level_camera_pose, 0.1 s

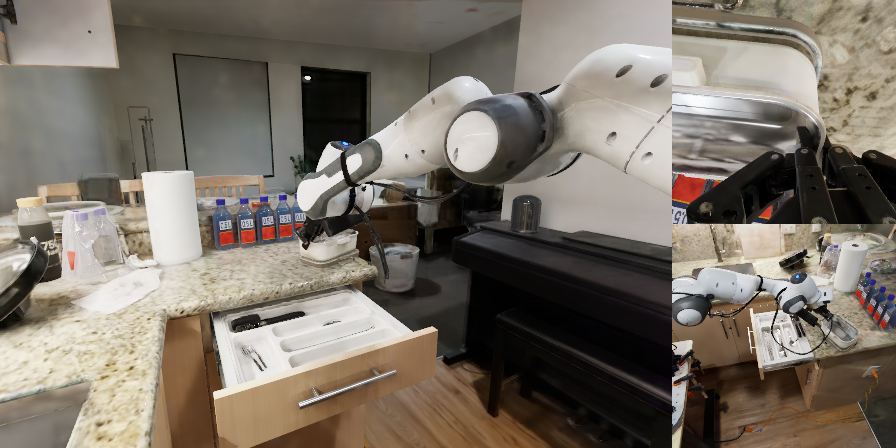R -92 278 941, -32 84 45, -68 12 -72, 5. Camera 344, 0 22 97, 100 2 0
R477569485468584545432512428005

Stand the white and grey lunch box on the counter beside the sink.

R475560484465582546434514426000
